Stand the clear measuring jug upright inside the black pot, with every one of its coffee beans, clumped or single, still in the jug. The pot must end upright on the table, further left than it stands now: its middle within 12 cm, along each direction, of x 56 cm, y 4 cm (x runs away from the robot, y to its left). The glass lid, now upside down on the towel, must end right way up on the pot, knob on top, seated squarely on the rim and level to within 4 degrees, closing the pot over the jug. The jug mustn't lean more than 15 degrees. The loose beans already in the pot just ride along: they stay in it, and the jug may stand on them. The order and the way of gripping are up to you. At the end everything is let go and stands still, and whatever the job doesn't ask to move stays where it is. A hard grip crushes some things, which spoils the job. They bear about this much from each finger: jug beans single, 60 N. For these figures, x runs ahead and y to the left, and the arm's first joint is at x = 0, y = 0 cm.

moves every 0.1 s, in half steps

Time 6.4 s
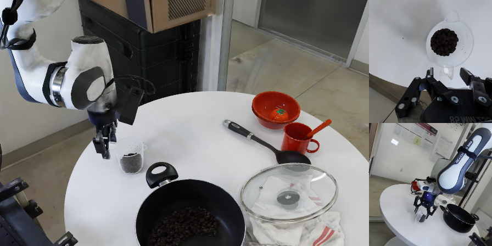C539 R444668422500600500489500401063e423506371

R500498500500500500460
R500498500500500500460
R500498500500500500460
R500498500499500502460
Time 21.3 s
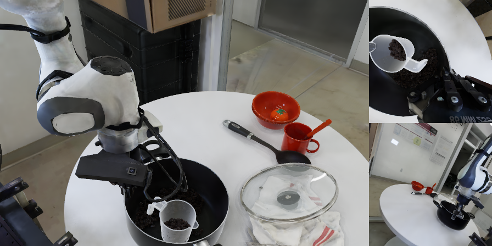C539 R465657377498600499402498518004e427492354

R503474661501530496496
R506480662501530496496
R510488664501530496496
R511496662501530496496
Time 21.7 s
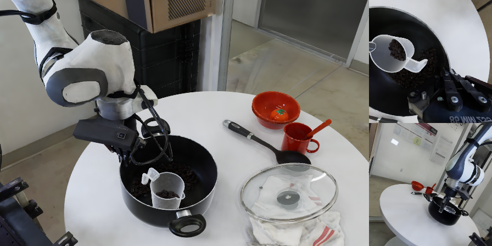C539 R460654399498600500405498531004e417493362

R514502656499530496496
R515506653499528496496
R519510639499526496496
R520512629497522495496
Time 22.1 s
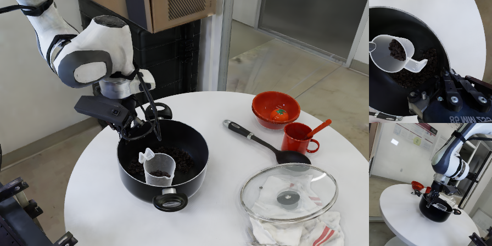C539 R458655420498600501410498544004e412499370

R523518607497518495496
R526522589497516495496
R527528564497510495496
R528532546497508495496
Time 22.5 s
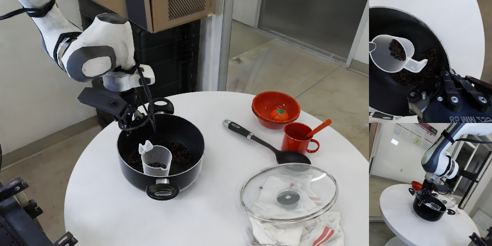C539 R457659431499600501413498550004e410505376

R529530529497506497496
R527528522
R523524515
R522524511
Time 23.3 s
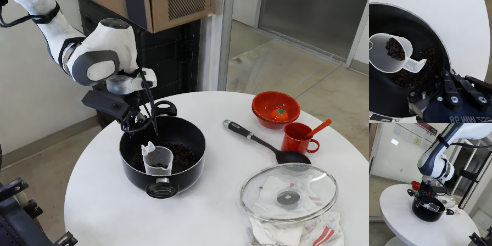C539 R458662434499600501414499551004e410509379

R517512507
R517512507
R517510505
R514508502
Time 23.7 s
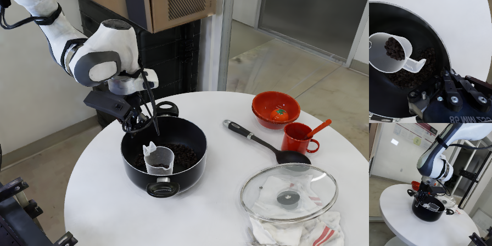C539 R460663434500600501415500552004e411510380

R508504500
hold
hold
R497502497
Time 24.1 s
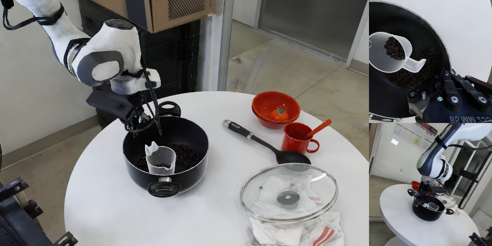C539 R461664435500600500415500552004e411511380

R497502497
R497502497
R497502497
R497502497
R497502497
R497502497
R497502497
R497502497498498499536
R497502497498498499536
R497502497498498499535
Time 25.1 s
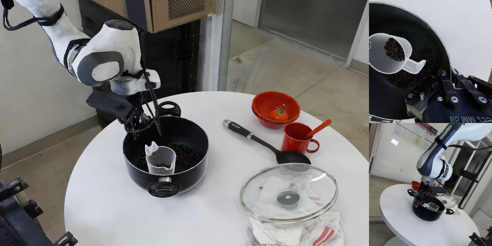C539 R460664434499600499414500552019e411511380

R500498500501500498525
R501484504502500499516
R501472504502500499506
R503444503
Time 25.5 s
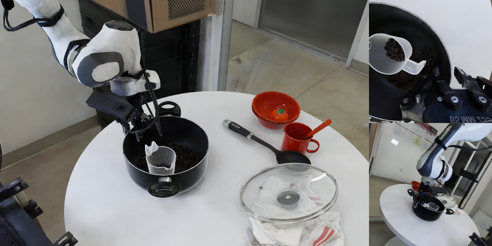C539 R461664434500600499414500551040e411511380

R502420501
R512394487502504501500
R519380470504506501500
R542382443508512502500
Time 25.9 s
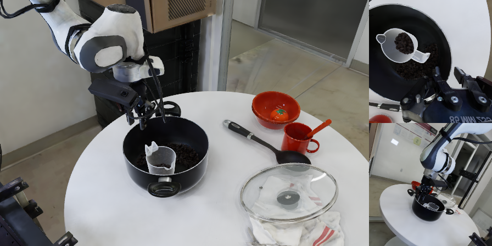C539 R465653435501600500415501552040e410505376

R559392421510516503500
R578412398513520504500
R594430386517522505500
R604448381522526504500
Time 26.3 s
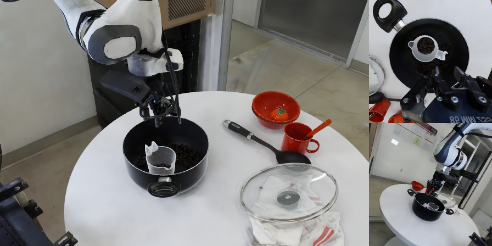C539 R479642422501600505422498562040e415496367

R612460383526528504500
R614470390529530500500
R615474394530530498500
R618478397528532496500
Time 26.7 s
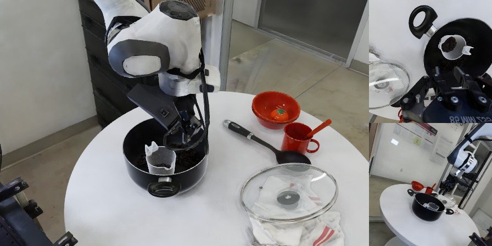C539 R499639404500599515433489574040e426493357

R619478400528532496500
R624478403528534496500
R630478407529534494500
R630484411529534494500
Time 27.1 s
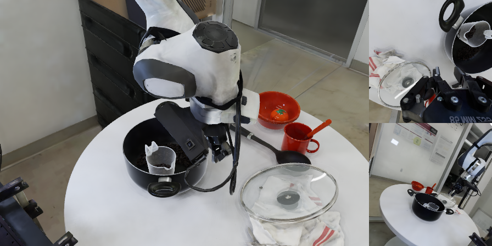C539 R517637386505596526448480583040e435494348

R630494413528534496500
R629506415530534498505
R633514418530534498505
R634520419530534498507
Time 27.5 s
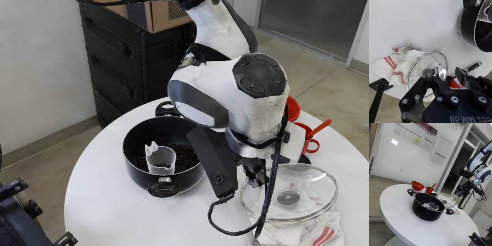C539 R535636370511592536465469588045e445497339

R636522419528534496500
R628522427526532495500
R617520436524528495500
R594516457520522495500
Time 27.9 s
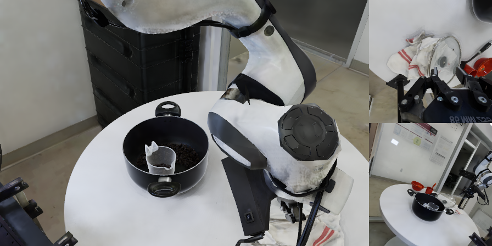C539 R552639357518588544480460589047e453504333

R573512471516516494500
R548506491512510495500
R532502505507506496500
R520498510506504495500
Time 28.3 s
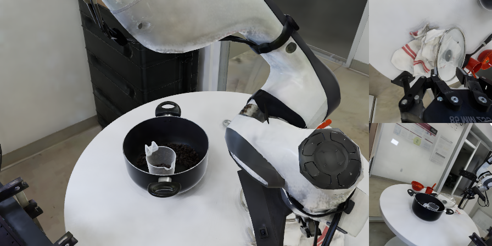C539 R558641354520587546483457589047e457508330

R516496511506504495500
R513496506506504495500
R512496503505504497500
R510498501
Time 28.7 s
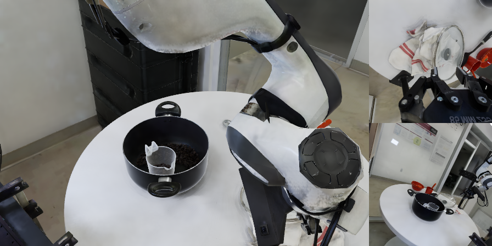C539 R559640355521586547484455588047e457509330

R507500498
R505500497
hold
hold
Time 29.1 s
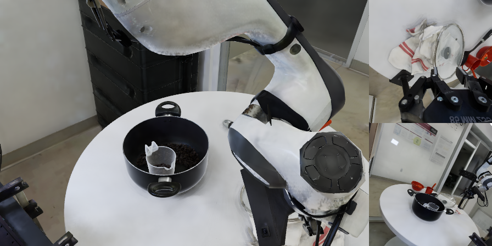C539 R559640355522585548484454588047e458509329

hold
hold
hold
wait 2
R503508497506498500500
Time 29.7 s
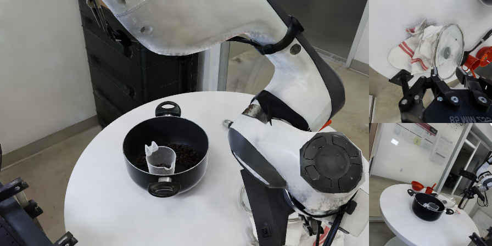C539 R559640355522585548484454588047e458510329

R506514495515494500500
R513532491534486499500
R519546485551480503500
R528560481564476502500
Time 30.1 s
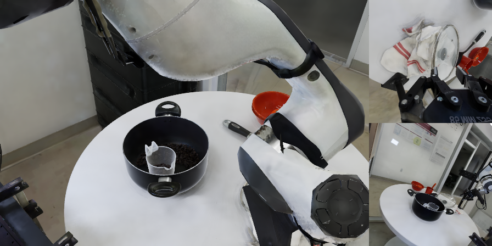C539 R560644354518577562479442578047e462515322

R535568481570476502500
R537572503564478502500
R536574527556482502500
R531568557537486501500
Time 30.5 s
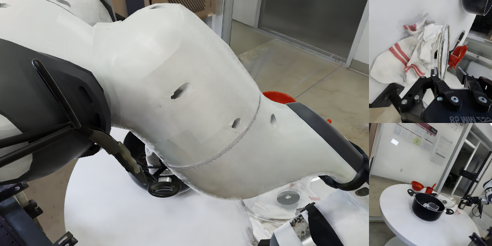C539 R563653352511554584473421555047e470535309

R524560576523490500500
R518544580512492501500
R511530574506492502500
R509518555503494503500
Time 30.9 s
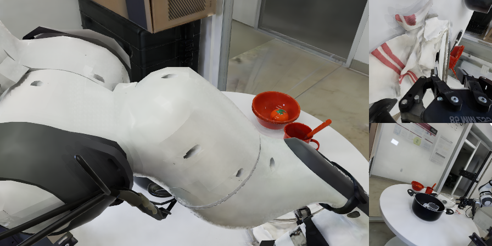C539 R565660362509547588470417548047e471548309

R506514537
R503510520500498506500
R499506510500500506500
R498504508500500508500
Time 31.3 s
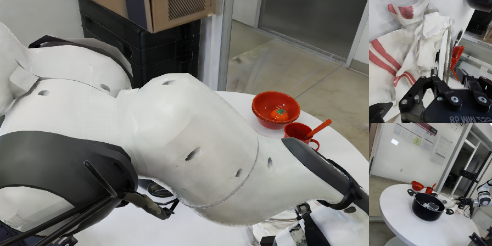C539 R567661364509547588469417547047e472551311

R496504507500500508500
R494504507500498508500
R494504507500498508500
R492504506498498506500
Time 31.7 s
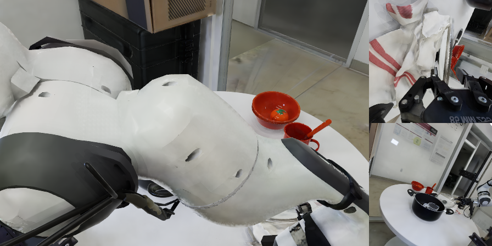C539 R567662365509547588471417547047e472551311

R492502506
R493502502
R494502498
R495500494
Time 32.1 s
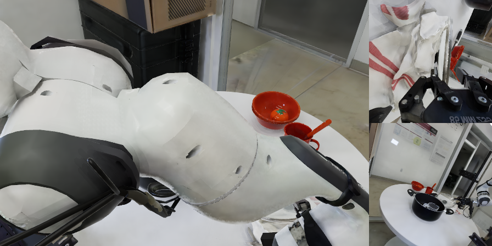C539 R566662366508547588472416547047e472552311

R495500494
R497500495
hold
hold
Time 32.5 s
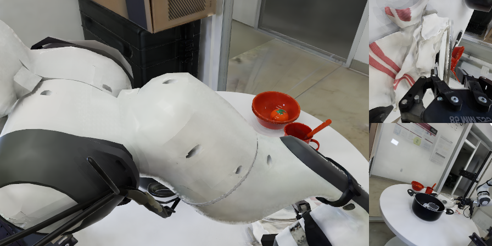C539 R566662365507547588471417547047e472552311

hold
hold
R499498502500500500460
R499498502500500500460
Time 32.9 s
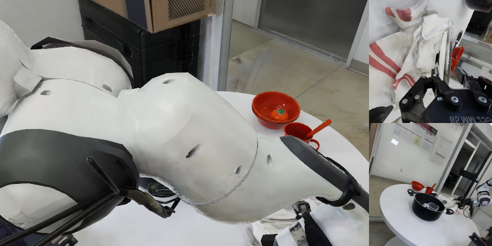C539 R566662365507548588471417547040e472552311

R499498502500500500460
R500498500500500500465
R500498500500500500475
R500498500502500501483
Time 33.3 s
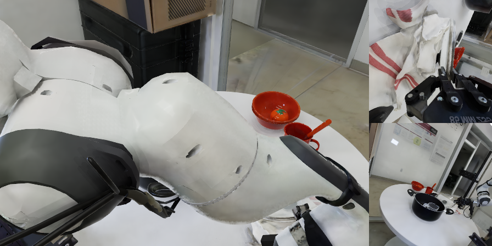C539 R566662365506548588471417548017e472552311

R501496502502502501483
R501496502502502501483
R501492502504500501490
R501488502506500500490
R501470502508500500490
R499454504510498501490
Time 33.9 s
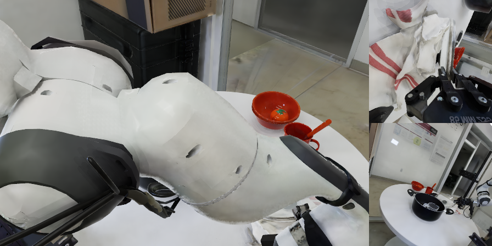C539 R566662365506548588471417547017e472551312

R495420509503500503490
R492386512494502505490
R482348520479506508490
R469324528464510510490
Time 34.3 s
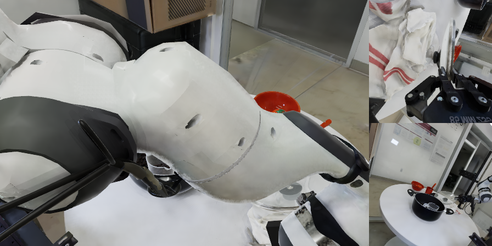C539 R567652367506551586474418550017e470541314

R453314538449510510490
R436310546442510512490
R423316550436508512490
R418326551435506510490
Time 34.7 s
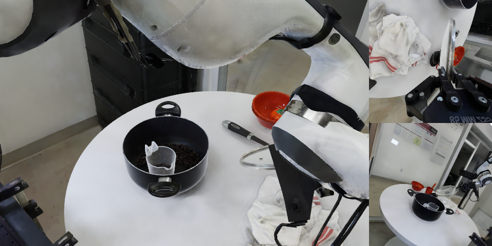C539 R563627376503574568479434573017e461515326

R417340555433500507490
R420350560432494505490
R421366569431488501490
R420378579432482499490
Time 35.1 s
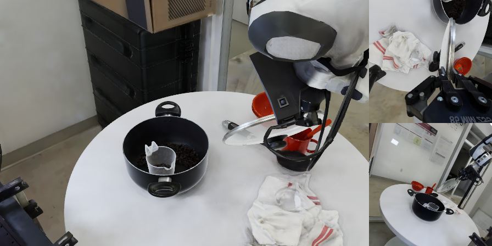C539 R552606387498593536476465590017e446499339

R410398586433474493490
R407410589436470490490
R399428589439466482490
R391440587442464477490
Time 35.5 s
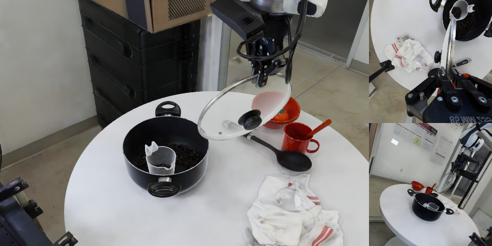C539 R537595403500600501460499592015e434494350

R380456581446462472484
R370466574448462470484
R359480563453460467484
R353488553453460467490
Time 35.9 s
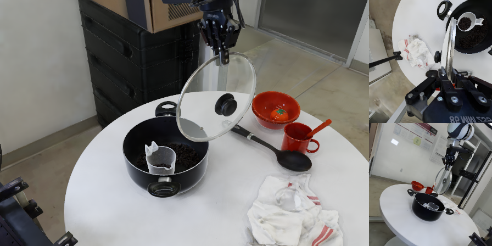C539 R518593417518595475446531578015e421492358

R350498543456460464490
R349506539457460462490
R351516531458460458490
R353526525459460455490
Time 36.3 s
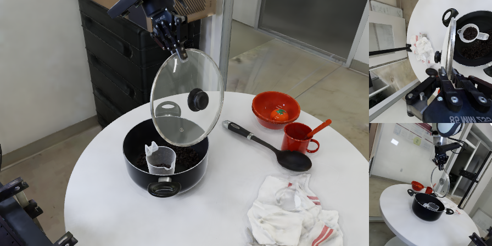C539 R495597426542581460442558556015e407490363

R361540519458462450490
R368552517458464446490
R385572516455468441490
R397588518454470436490
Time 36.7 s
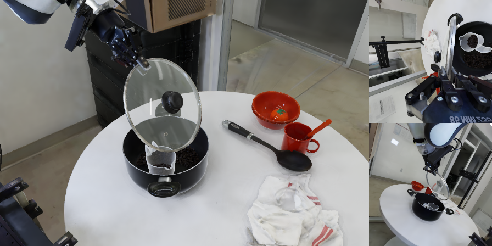C539 R473606429568558455453582533015e394495370

R418598522457476435490
R434602524459480436490
R456598531462488437490
R468596537464492437490
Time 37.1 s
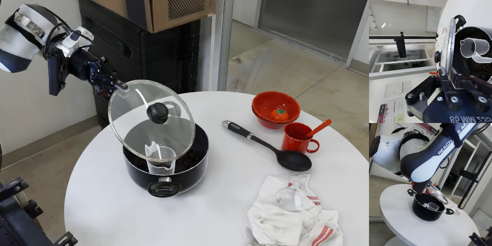C539 R461623429585526454477596513015e381515384

R479586537469494443490
R485578535471496450490
R489558530476498460490
R493540525480500469490
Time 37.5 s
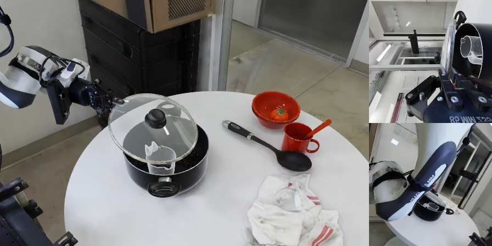C539 R458636432589502455499600502015e375540392

R495516517485502479490
R499498512489504486490
R500486508492504491490
R501480504491504495490
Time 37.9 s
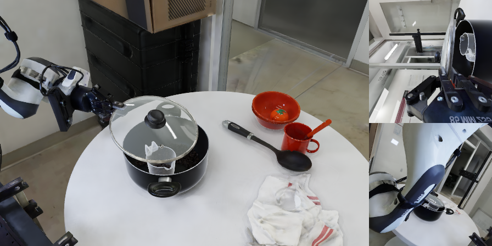C539 R457639435590496456505600501015e374550392

R502480499490504497490
R502482494490504497490
R502488494492504500490
R501494496494502500490
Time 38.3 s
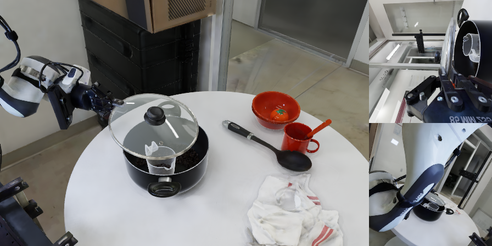C539 R457637435589493455506600498015e374550392

hold
hold
hold
hold
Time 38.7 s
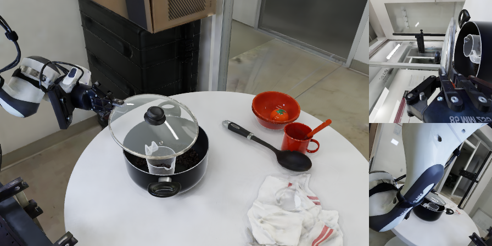C539 R457637434589493454506600496015e374550392

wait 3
R500508500
R501516498
R501534498
R501550498
R501556498
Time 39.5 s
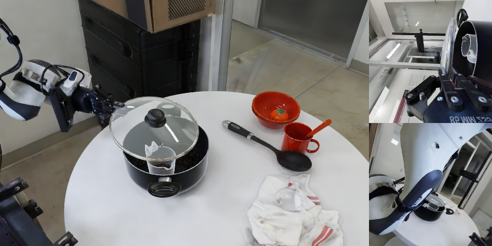C539 R458640434589492455506600496015e374553392

R501558498
R499548498
R498536499
R496524499
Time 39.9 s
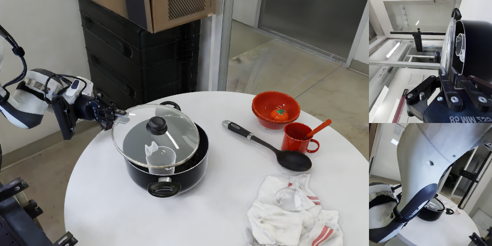C539 R458647434589492456507600495015e375560392

R496514499
R497510497
R495508494
R495508494
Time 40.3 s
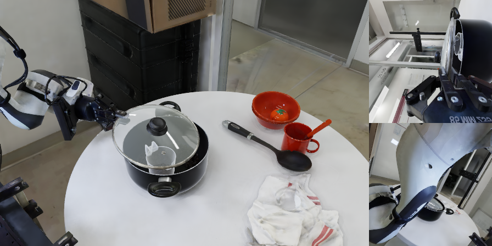C539 R458648435589492456507600496015e376561392

R496508493
R496510493502504501520
R497510495502504501520e518504503
R497512497502502501540e518506501
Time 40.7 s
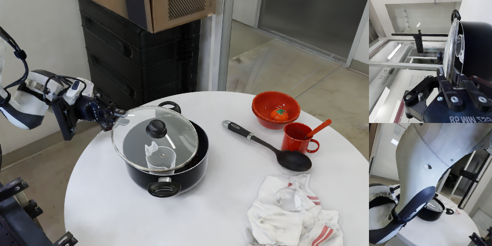C539 R458646434588490454508600495028e376561392

R499524502503500505533
R501532502503498505540
R501536504503496505535
R501538504503496505536
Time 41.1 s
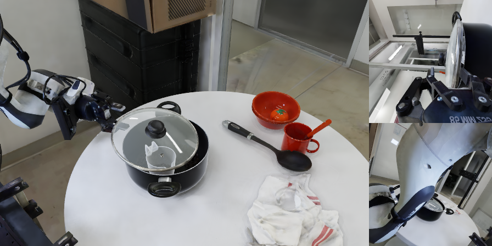C539 R458646433587490453509599495066e377562392

R498540506504496507527
R498536506504496507517
R500534506504496507508
R493532510504496507500
